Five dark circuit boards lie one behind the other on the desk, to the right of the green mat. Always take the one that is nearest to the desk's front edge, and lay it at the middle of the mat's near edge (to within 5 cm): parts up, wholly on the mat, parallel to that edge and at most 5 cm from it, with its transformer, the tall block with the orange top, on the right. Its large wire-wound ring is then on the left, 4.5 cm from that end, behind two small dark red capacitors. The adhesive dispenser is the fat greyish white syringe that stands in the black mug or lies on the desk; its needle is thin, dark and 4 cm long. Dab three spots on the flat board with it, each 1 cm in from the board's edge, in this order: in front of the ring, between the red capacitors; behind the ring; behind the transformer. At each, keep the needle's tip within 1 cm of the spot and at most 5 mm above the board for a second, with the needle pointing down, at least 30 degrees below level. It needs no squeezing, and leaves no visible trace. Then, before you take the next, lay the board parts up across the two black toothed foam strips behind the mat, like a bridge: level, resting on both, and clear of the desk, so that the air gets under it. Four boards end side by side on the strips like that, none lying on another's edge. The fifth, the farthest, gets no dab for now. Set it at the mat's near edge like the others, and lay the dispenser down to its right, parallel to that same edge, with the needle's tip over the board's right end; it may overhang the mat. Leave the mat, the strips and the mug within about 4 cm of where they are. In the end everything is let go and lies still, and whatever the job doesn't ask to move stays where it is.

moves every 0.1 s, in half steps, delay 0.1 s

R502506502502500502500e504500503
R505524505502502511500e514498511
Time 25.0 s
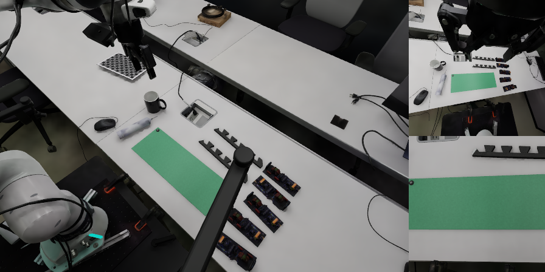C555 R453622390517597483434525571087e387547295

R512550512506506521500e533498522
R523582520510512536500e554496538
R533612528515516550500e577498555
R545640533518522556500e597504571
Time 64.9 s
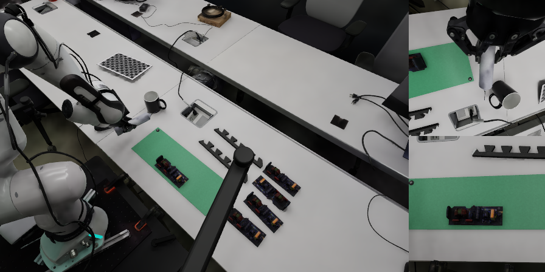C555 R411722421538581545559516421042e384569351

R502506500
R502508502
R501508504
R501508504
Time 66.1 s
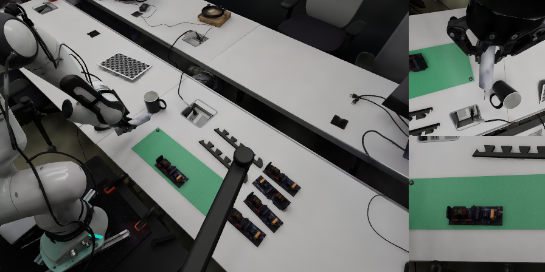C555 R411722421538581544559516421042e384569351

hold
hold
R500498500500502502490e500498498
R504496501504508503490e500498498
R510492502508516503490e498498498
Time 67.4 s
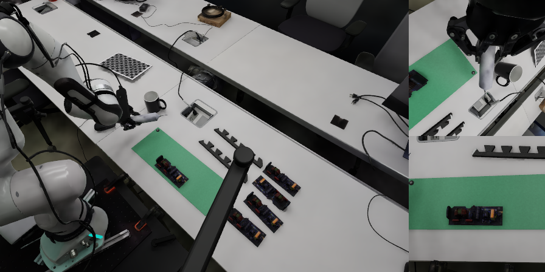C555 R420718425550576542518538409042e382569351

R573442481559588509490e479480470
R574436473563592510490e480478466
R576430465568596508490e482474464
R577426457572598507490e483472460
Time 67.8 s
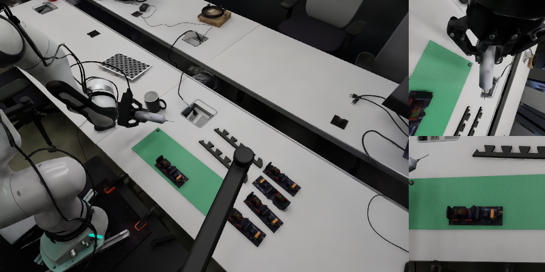C555 R431712425564568536476562425042e379568349

R577422447576600506490e486470457
R575422436579600504490e488470455
R571422423581602503490e490468453
R564426414581602501490e490468453
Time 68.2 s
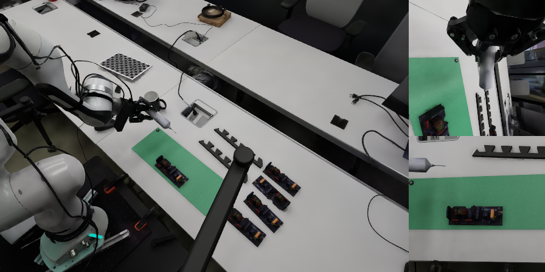C555 R442703420576560523446579473042e376567346

R558428405582602497490e493468452
R551432398582600495490e494468452
R542436392581600490490e496468453
R535442386577598490490e500468453
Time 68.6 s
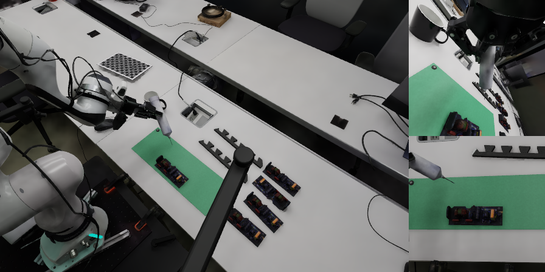C555 R451695410584555505447577536042e373565342

R525446385575598487490e502470454
R515452383572596485490e504470454
R505458381566592484490e506470454
R497464384562590483490e508470457
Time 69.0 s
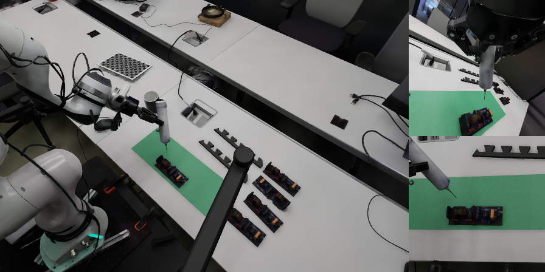C555 R456690396583553484481555581042e371563338

R488468386556586482490e510472457
R481472391552582481490e513472460
R476476396546576480490e515474460
R473478404540572481490e517474462
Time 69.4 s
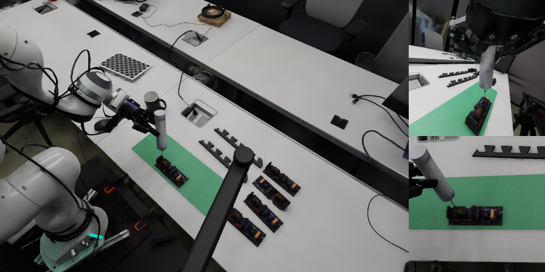C555 R455687382577554465522529593042e370561335

R469482411533566484490e519476465
R470482419529558485490e518476467
R472484430523552486490e518478469
R473486438518544489490e519480473
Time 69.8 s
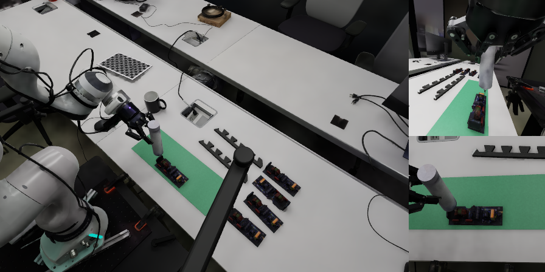C555 R452686372568556453551509585042e370560332

R477486447514536490490e521480475
R481486458507526493490e520482477
R486486467503516494490e520484481
R489486474501512496490
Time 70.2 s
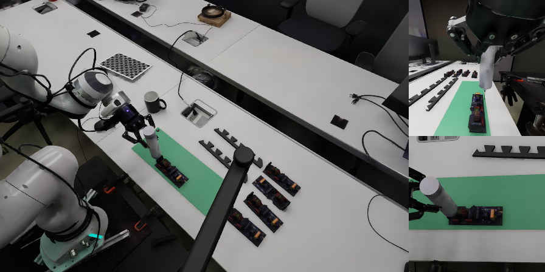C555 R450686368563558448563500577042e370559331

R490486476498508498490
R490486476498508498490
R492486476498508498490
R491488480498506500490
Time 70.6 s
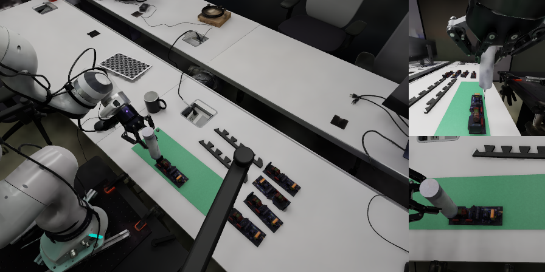C555 R449686367562557447565500576042e370559331

R494492489
R499496496
hold
R506498501
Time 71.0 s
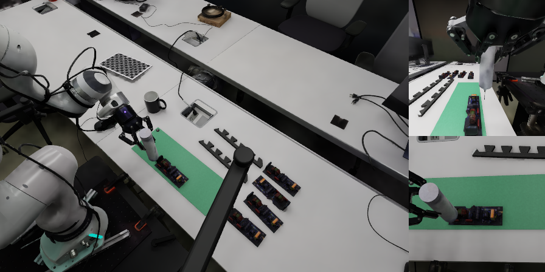C555 R448685364560557445567500574042e372557329

R508498501
R506498503
R504498503
R504500503
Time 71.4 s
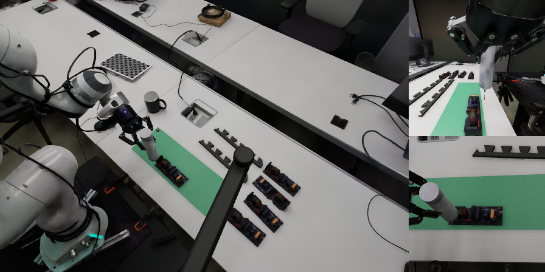C555 R448684364561557445567500574042e372557329

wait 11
R499530506
R496560509
R494584511
R497570508
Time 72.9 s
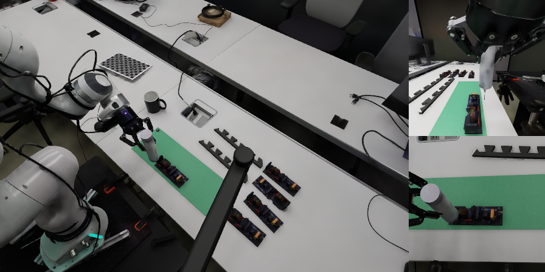C555 R448688365561558445566501575042e371559332

R504560511497502495490
R509552516
R511550520
R513548521
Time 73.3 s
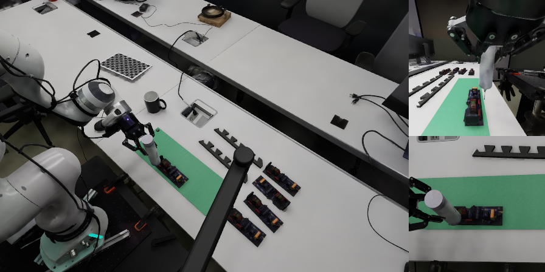C555 R448697366562555445567500575042e365566340

R510536514
R508530512
R506528509
R502528509
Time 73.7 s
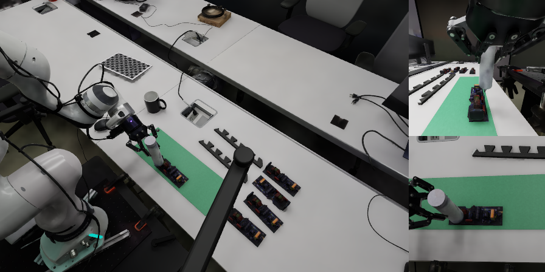C555 R449702368563554444567499574042e363571345

R503526507
R501524506
R501522504
R499518504
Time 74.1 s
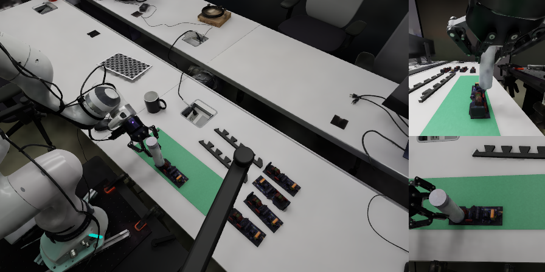C555 R450704368563554444567499574042e363574347

R498518502
R498516502
R498516502
R498514500
